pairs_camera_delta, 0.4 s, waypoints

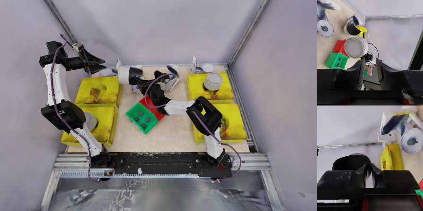R -122 -148 829, -45 -75 49, 1 54 84, 14. L -286 -212 703, 85 -31 43, 23 -51 -83, 34. Camera 857, -3 -49 -87

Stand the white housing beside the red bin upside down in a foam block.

R: position x=-6 y=-6 z=-21 rotation rx=+2.6 ry=-6.1 rz=+1.8 grip=-14 | L: position x=+0 y=-1 z=-5 rotation rx=+0.7 ry=-0.2 rz=+0.3 grip=+1
